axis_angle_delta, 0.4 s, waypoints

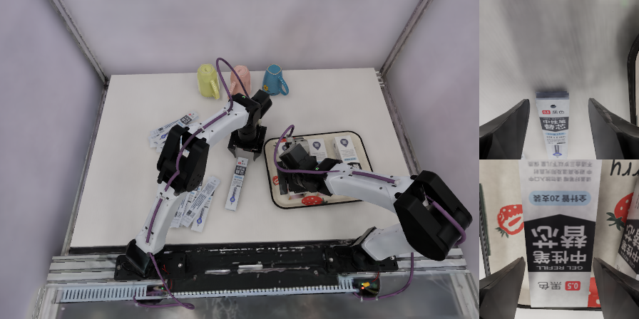R 235 -139 36, 47 5 -88, 13 -99 1, 73. L 354 16 29, 9 -3 -100, -26 -97 1, 59. Camera -115 39 907, 46 0 -89, -3 -100 -1

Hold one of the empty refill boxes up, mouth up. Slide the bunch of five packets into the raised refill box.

right gripper: 7.3
left position: -1.0 0.8 -1.7; rotation: 0.48 0.88 -0.03 3.0; gripper: 6.0
